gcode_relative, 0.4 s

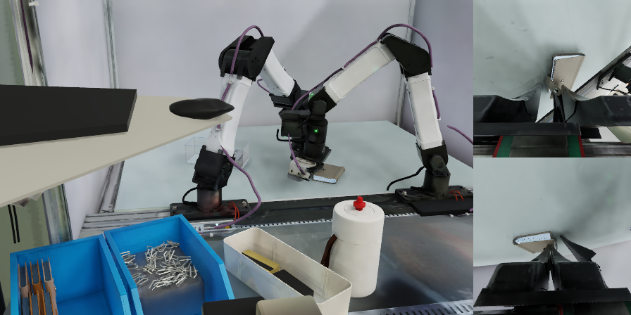R 183 -31 32, 31 -7 -95, 60 78 14, 0. L 214 -34 27, -7 -49 -87, -40 -78 47, 42. Camera -1033 393 534, 93 -14 -35, -15 -99 0

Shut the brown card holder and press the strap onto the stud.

T1 G91 G1 X0.0 Y0.0 Z0.0 A-0.3 B0.1 C0.0 S0.0
T2 G91 G1 X7.4 Y-5.0 Z2.5 A0.3 B0.2 C-0.3 S41.8
